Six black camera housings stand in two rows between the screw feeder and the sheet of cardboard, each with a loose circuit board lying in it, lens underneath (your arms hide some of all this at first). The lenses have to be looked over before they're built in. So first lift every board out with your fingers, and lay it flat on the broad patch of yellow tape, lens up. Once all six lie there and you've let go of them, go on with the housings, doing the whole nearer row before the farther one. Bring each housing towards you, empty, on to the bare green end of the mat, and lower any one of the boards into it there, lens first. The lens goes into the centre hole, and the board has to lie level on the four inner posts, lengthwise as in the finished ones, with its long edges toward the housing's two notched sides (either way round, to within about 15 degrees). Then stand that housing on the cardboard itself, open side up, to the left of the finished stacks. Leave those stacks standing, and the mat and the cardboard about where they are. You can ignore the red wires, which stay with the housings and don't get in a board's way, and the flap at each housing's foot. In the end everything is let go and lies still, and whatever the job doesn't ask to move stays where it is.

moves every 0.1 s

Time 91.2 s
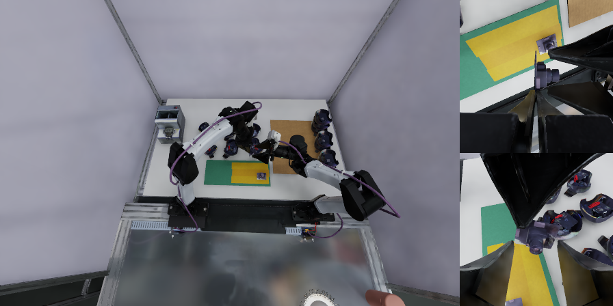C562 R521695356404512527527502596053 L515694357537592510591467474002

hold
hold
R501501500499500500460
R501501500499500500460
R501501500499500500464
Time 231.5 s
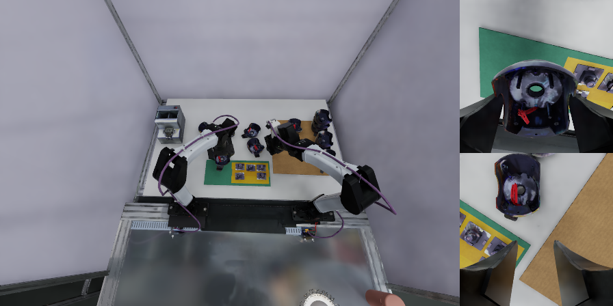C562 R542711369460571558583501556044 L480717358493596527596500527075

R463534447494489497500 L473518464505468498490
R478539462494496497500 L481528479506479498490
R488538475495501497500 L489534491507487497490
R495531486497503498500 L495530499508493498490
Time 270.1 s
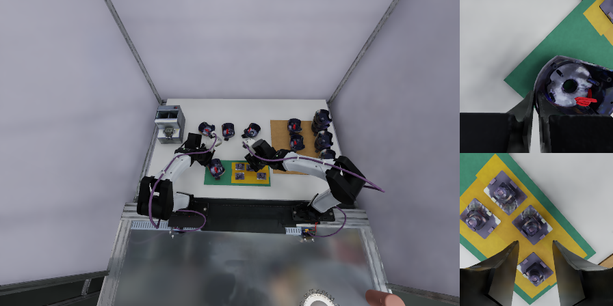C562 R522725353456580541570502571041 L465726359546580538570494429004

R486493505504502504500 L503504496
R488493505503502504500 L503507496498501498497
R489494505503502503500 L503510496497501499497
R490494505503502503500 L502512496495501499497
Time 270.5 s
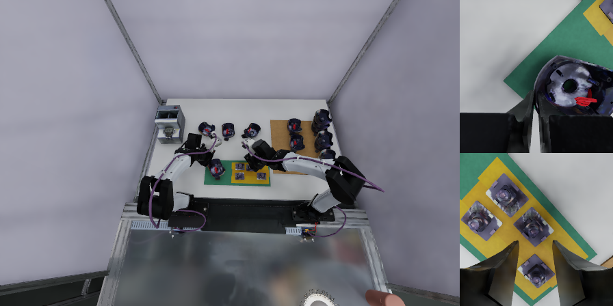C562 R521725353456579542570502571041 L466727359547580538569493428004

R490494505503502503500 L502514497494501500497
R490494505503501503500 L502512497495501499497
R492494504502501503500 L502508498496501499497
R494494504 L503503500
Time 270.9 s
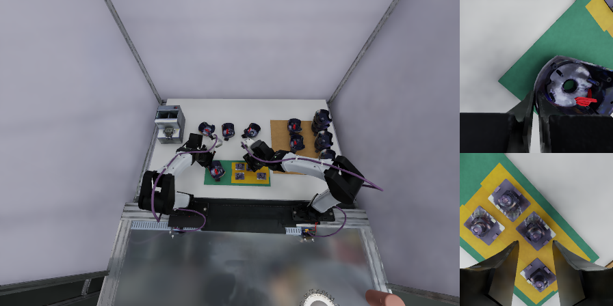C562 R519725353455578544571502570041 L465730358546582533569490429004

R496494503 L502502500
R497495502 L502501501
R499498501 L502500501
L502500501
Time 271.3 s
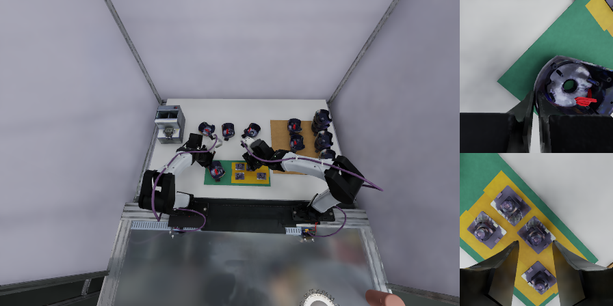C562 R518723354454577545572502570041 L465730358547582533569489429004

L502500501
L502500501
L502500501
L502500501
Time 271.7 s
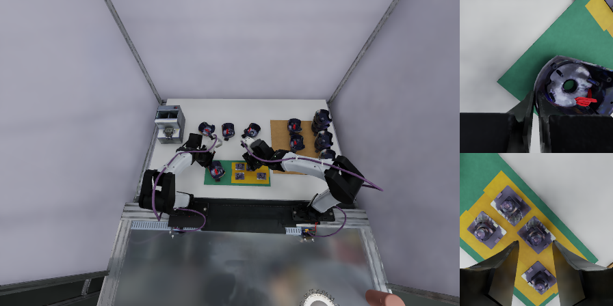C562 R518723354454577545572502570041 L465731358547582533569489429004

L502500500
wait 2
R500507500499499498500 L500500501501500500517
R500513500497499497500 L499500500501500500517
R500520501496499495500 L499500500501500500515
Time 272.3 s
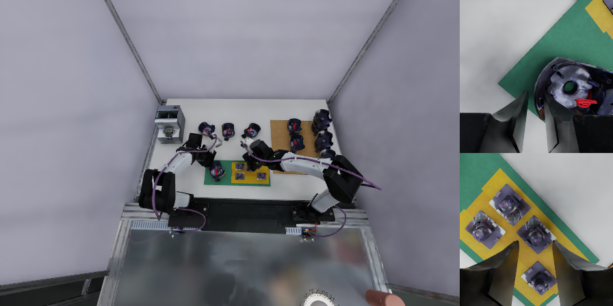C562 R519726354456578544572502570041 L466730358548581533569489428019

R499522501495499495500 L498500499
R499518501496499496500 L497501497
R499514501497499496500 L497501497
R499509501 L497501497
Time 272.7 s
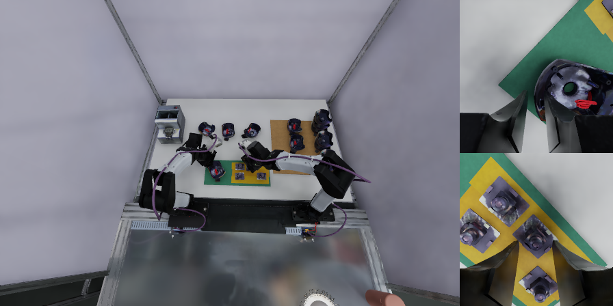C562 R519732354460582540572501570041 L466730359548581533569489428019

R498506502 L498501497
R499503501 L498501497
L498501497
L497501497
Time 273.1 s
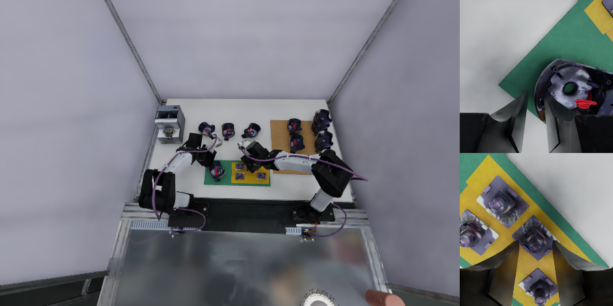C562 R519733354461583539572501570041 L466730359548581533568489428019

L498501497
L498501497
L498501497
L498501498
L498502498
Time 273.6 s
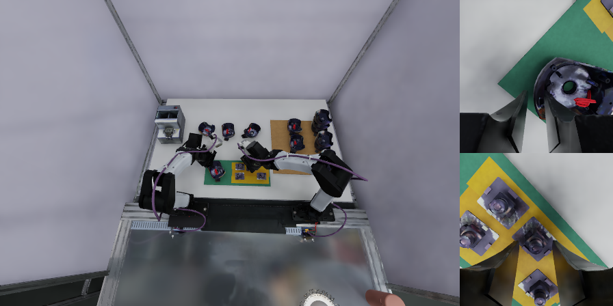C562 R518733354460583540571501570041 L466730358548581533568489428019

L498502498
L499502499
hold
hold
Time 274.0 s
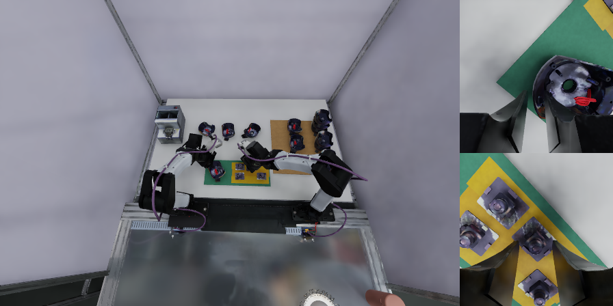C562 R518733354460583540571500570041 L466731358548582533569489428019

hold
hold
R500500500499501500466 L500493500504500499500
R500500500499501500466 L500485500507500498500
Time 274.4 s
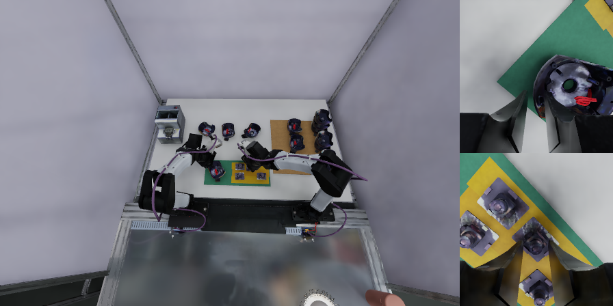C562 R518733355460583540571500570023 L465730357548581534569490428019

R501500500499501500476 L500473499512500497500
R502501499499500499492 L501463499515500496500
R502502498499500499492 L508458499508498491500
R502501498499500499492 L514457500500496487500
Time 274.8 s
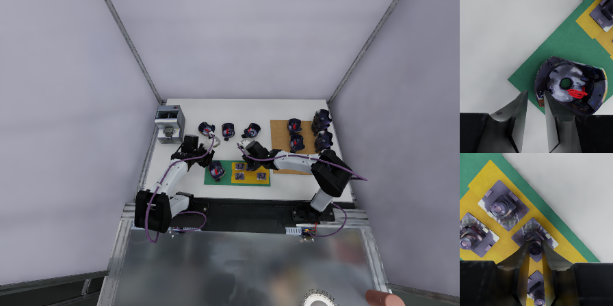C562 R518733355460583540571500570015 L466719357550573546569498427019

R504495496 L528463505489493477511
R506488495497500497490 L540461513484490467511
R505470494497500498490 L547463516481487461516
R503453494497500500490 L549464517480486458509
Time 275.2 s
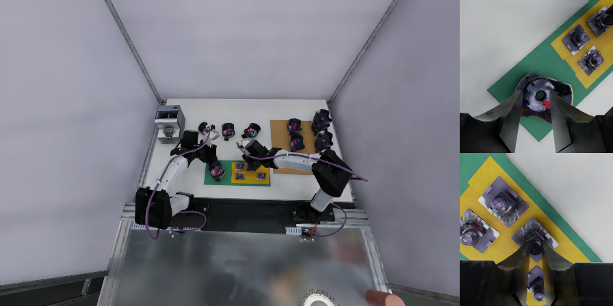C562 R518730355462584538571500570015 L474713358562567541572472437034

R502446497491505507490 L549459519482486457513
R503445499485511514490 L549456522484486457508
R505456502477517520490 L548457520485487459512
R509468503471522523490 L546462517485489460507
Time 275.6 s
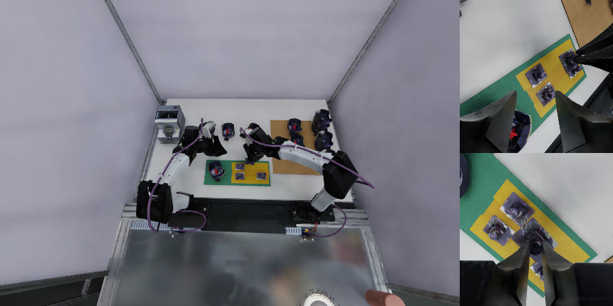C562 R517715358455583534577517562015 L485705364575548545566439456048

R509474501468523525490 L544467512484490462511
R505474500467523527490 L541467512484490463506
R501472501467522528490 L539464514485490463511
R499472502467522529490 L539462515486489462507
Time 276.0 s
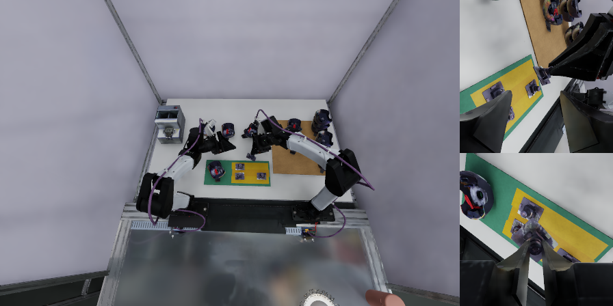C562 R521709363443579524581549533015 L496700366583531547547415475060

R498473503466522529490 L538463515486488462511
R498475504465522529490 L536463516486487462507
R498474506465522529490 L532464516487487466509
R498472509467522530490 L527465516489488468505
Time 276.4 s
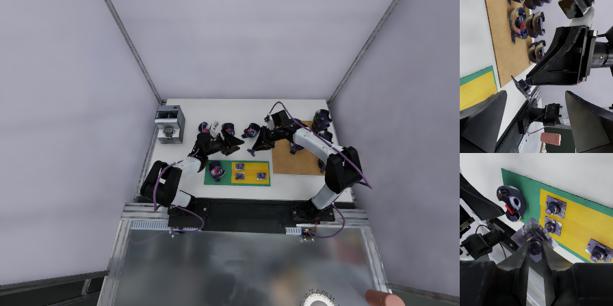C562 R522704366430570517570571495015 L506696368584516552522403494071

R498470511468522530490 L520469513492490474506
R498471511469522531490 L515475511494492479500
R500476508468522530490 L510481508496494485500
R502480506467521529490 L507485506498496489500
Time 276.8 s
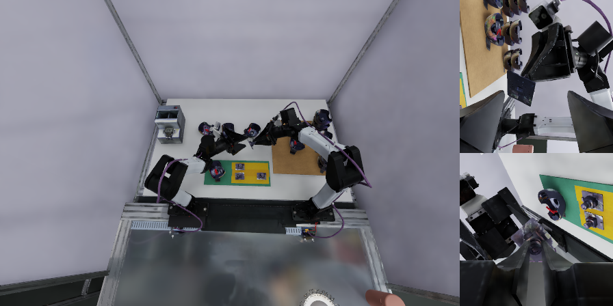C562 R523697371419555519545580459015 L511692370583506556506400502075

R502480505472518525490 L504489505499497492500
R502478505477515522490 L503492504500498494500
R502479502484511517490 L502494503500498496500
R502482499488508514490 L503495502501499497500
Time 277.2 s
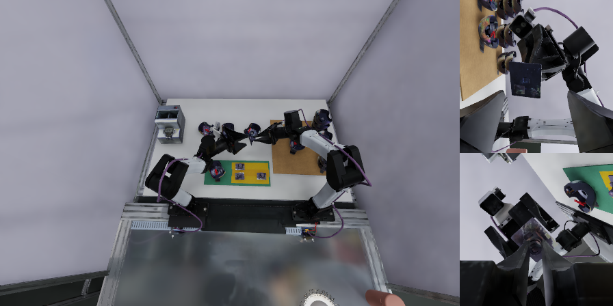C562 R523695375414546522523573436015 L511691371582504558502400504075

R502485496492505510490 L503496502501499497500
R503487494495503508490 L502496501
R503488493498501506490 L501497501
R503489492499500505490 L500497501
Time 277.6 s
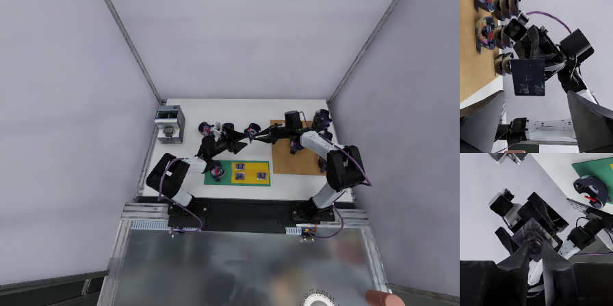C562 R523694376413544523517570431015 L512690371581502558500400503075

R504490492500499504490 L500498500
R504491491501499503490
R503492492501499503490
R501495494
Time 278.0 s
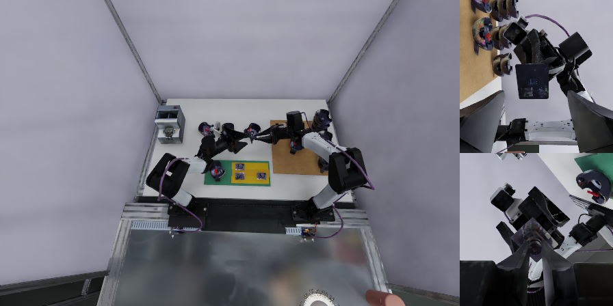C562 R524692374412541523515571431015 L512689371581501558499400502075

R500498498
R500502500
R500503501
R500504501
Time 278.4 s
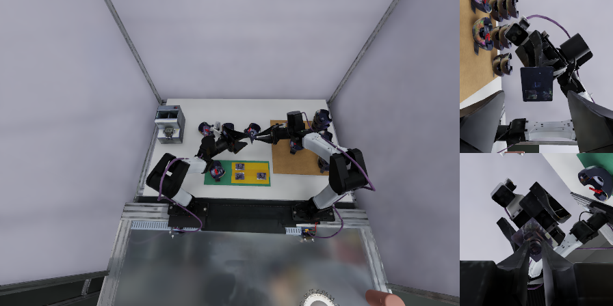C562 R524691373411540523515571432015 L512689371581501558500400503075

R500504501
R500503501
R500503501
R500503501
R500503501
R500503501
R500503501
R500503501
R500503501
R500503501
R500503501
R500503501
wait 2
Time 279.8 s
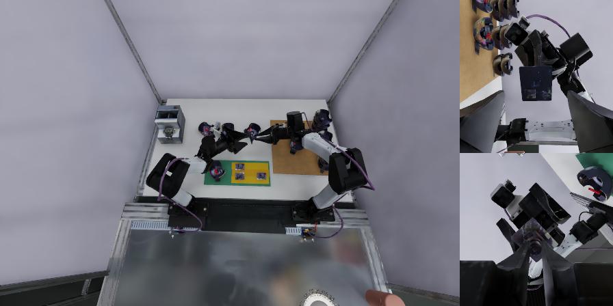C562 R524691374411540522515571431015 L512690371581502558500400503075

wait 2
L507500502500502500500
L513500504
L518499505500503500500
L519492507502503499500
L516483509504503498500
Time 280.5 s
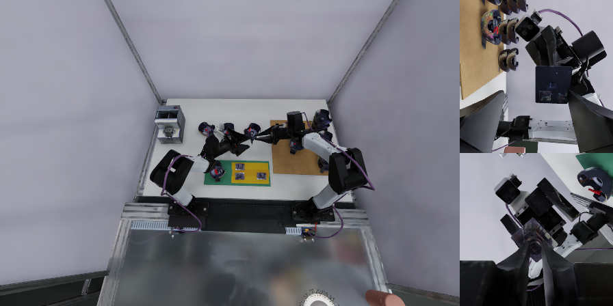C562 R525691374411540523514571431015 L516694371583506555503400508075

L512481509505502497500
R498500498 L510482507505501497500
R497499497 L508482506506501497500
R497499496 L508481505506501497500
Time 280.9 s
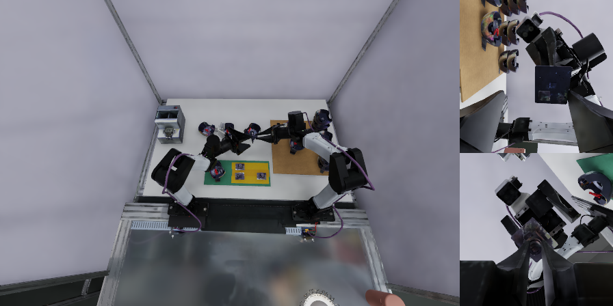C562 R525692375412541525514571431015 L516695372583507556503400508075

R497499496 L508481505506501497500
R497499496 L507481504506501497500
R497499496 L507481504506501497500
R497499496 L507481504506501497500
R497499496 L507481504505501497500
R497499496 L502481503505500497500
R497499496 L497481502505499497500
R497499496 L493481501505499497500
R496499495 L490482501505498497500
R496499495 L489482500505498497500
R498499496 L489484499505498497500
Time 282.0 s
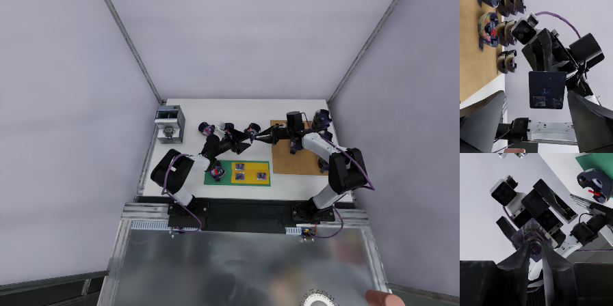C562 R524692374412541523515571431015 L516693372583505556502400506075

R502499500 L490488499504498498500
R505499503 L490491500503498498500
R504499502 L492490500503498498500
R503500502 L492490500503498498500
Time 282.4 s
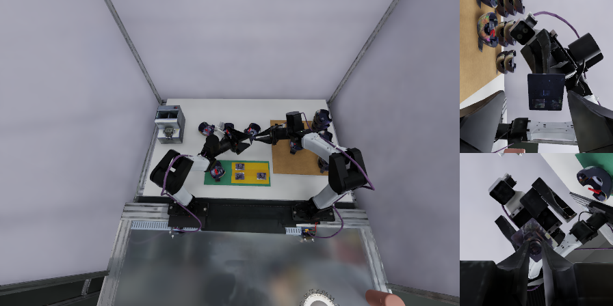C562 R523691373411540522515571431015 L516693372583505556502400506075

R503500502 L492490500503498498500
R503500502 L492489500503498498500
R503500502 L493490501503498498500
L495493501503499499500
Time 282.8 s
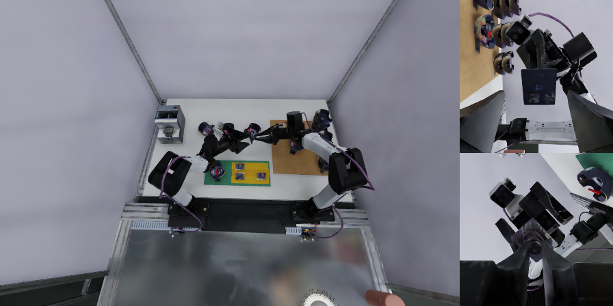C562 R524691374411540523515571431015 L514690372582502557500400504075

L498498501
hold
hold
hold
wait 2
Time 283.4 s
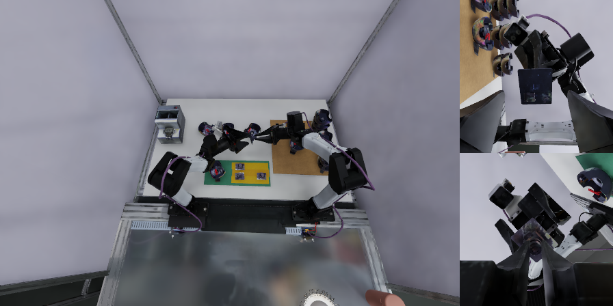C562 R524691374411540523515571431015 L514690372582502558500400503075

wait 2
L505501501
L510501503499502500500
L513501504
L515500506499503500500
L516496505500503499500
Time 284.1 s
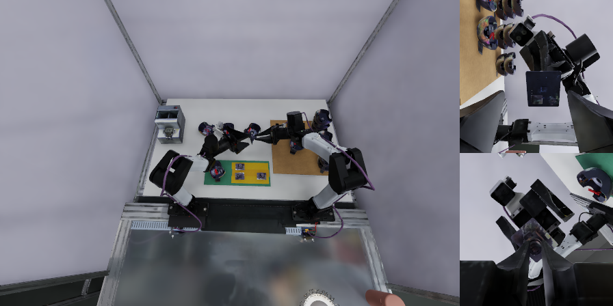C562 R524692374411540523515571431015 L515692372582504557501400504075

L515491505502503498500
L512492503
L510493503
L509492503
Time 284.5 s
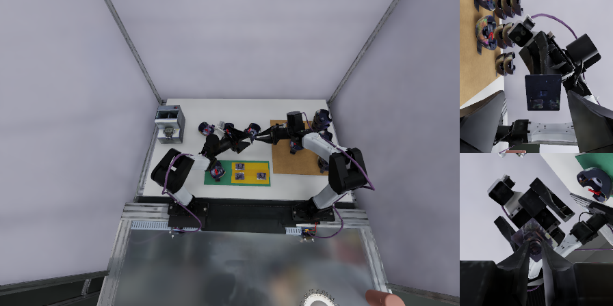C562 R524692374411540523515571431015 L516692373583503556501400504075

L508491503
L508492503
L508492502
L507493502
L505495500
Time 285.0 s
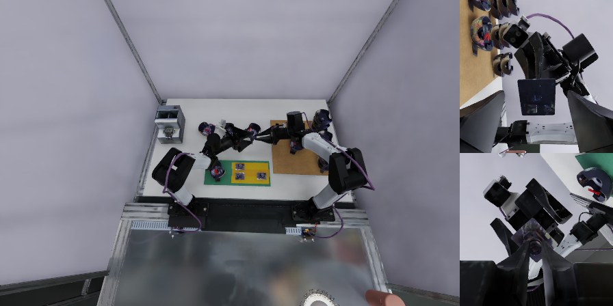C562 R524692374411540523515571431015 L518690374583501556500400502075

L502498500
hold
hold
hold
L500501500499500500460
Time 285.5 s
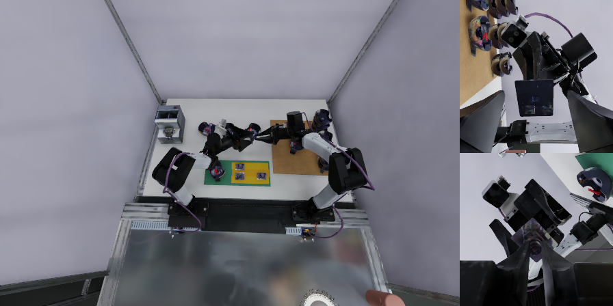C562 R524692374411540523515571431015 L518690374583501555500400502070

L500501500499500500460
L500501500499500500463
L500500500499500500487
L500500500499500500488
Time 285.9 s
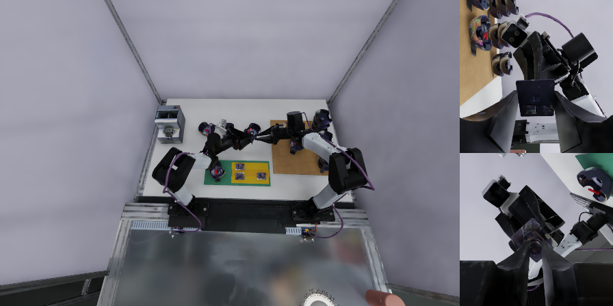C562 R524691374411540523515571431015 L518690374583501555500400502041

L500500500499500500488
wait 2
R500500500500500500518
R499500500500500500518
R500500500500500500517
hold
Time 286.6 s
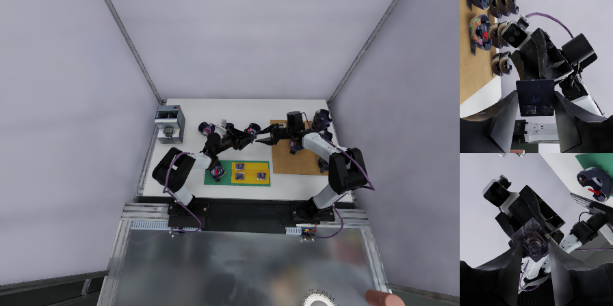C562 R524691374411540523515571431031 L518690374583502555500400503041

hold
hold
hold
R509501500500500499500 L492503498500499502490
R519503500499500498500 L484506496499499504490
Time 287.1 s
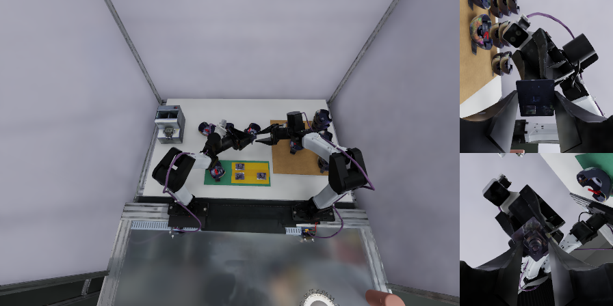C562 R525692374411541522515571431031 L518690373584503555500400504041

R519507496506496491506 L476513492496497510490
R515509491514492483506 L471519488495496516490
R503508485524487476512 L466527485494494522490
R496507483531485471508 L466535483492493527490
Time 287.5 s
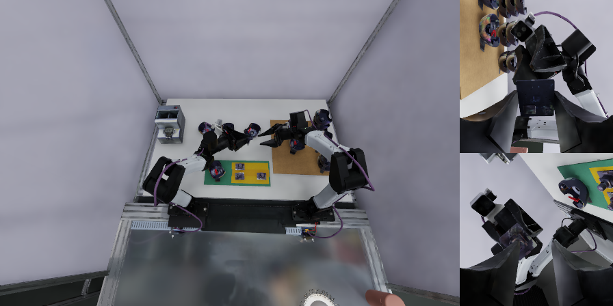C562 R529696372416550521529574439042 L513688370582511556509401505041

R492508480534483468513 L463544483490491530490
R492507479536483467508 L460550483489490533490
R494506483537483466513 L455553484488489535490
R497507486538484466508 L452553484488488537490
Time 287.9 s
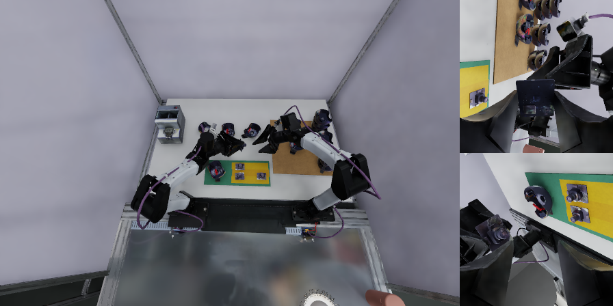C562 R524699363427565522559575471056 L504695364573534560532406513041

R497506488538485465513 L448549483488487540490
R498505490538485466508 L445543482490487542490
R499504492538486466513 L441541479490487545490
R499503493539487467508 L437543475489487548490
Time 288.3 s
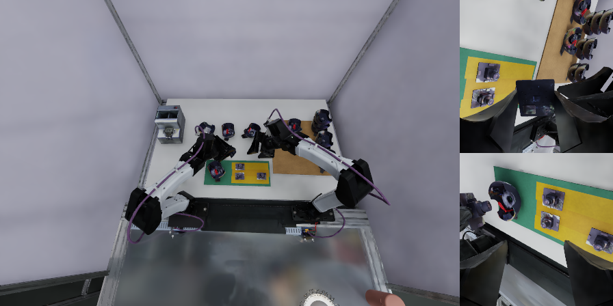C562 R520703355442576531581558508070 L492702360550559563559423526041

R500502494538487467513 L436543473489487549490
R500502493538488468508 L434541473489487549490
R502503495533490472510 L441538477490489544490
R505504497529492475505 L448534482490490539490
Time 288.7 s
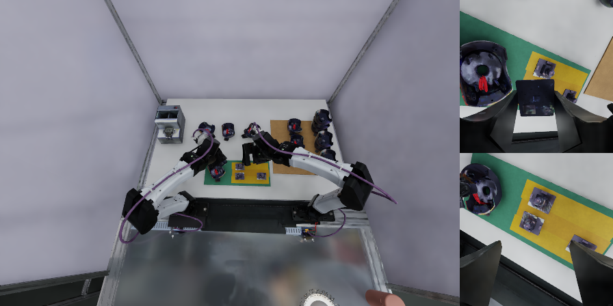C562 R516705348455577544588529538083 L480711352519579559580453538041

R507502502523496481505 L460535489489493532490
R507500505520498486500 L469535492488495527490
R506498506515500491500 L478535496488496523490
R505498506512501494500 L483534497488498520490
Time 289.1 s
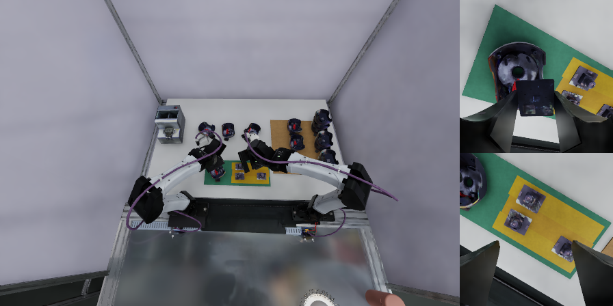C562 R517707346462577551587512548086 L475720350499588548587477544041

R503495507509502497500 L487529499490498517490
R502494508508503499500 L488524499492498514490
R502494508507503500500 L488516499495498511490
R502494507507503500500 L489510499497499509490
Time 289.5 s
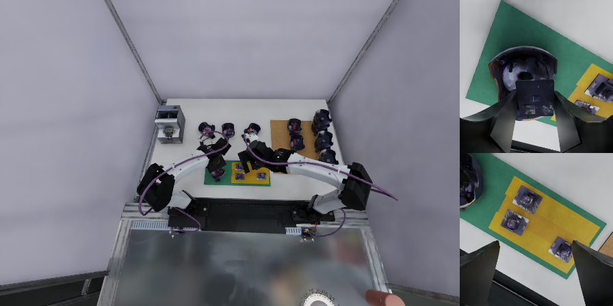C562 R517707347463576553587509548086 L475727350491591540588488546041

R501494507506503500500 L488506499498499508490
R501495506505502500500 L488504499499499507490
R501495505504502501500 L488504499499499507490
R501496503503501501500 L488505498499498507490
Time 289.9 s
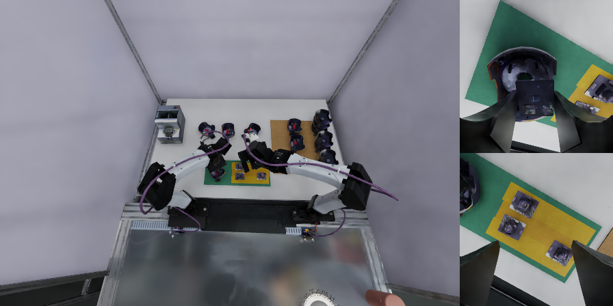C562 R517706348464574557588506547086 L475727351491591540588489546041

R501497501 L488505498499498507490
L489504498499499507490
L491503498499499505490
R499501499 L494501499
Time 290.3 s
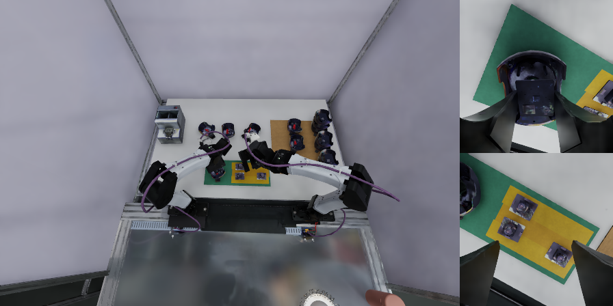C562 R517705349464573558588506547086 L472728350486591539588494547041

R499501499 L497500499
R499501499
hold
hold
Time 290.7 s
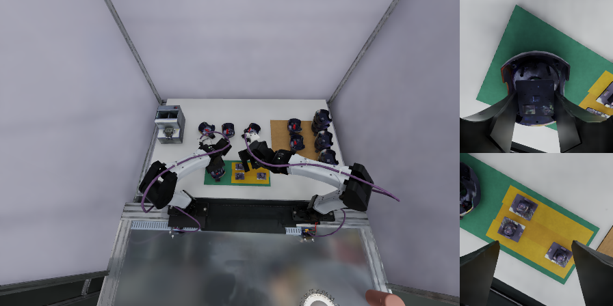C562 R517705348464573558588507547086 L471728350484591539588495547041

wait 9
L501503500498501499490
L501507499497502499490
L501508499496502500490
L501508499496502500490
L501506499497502499490
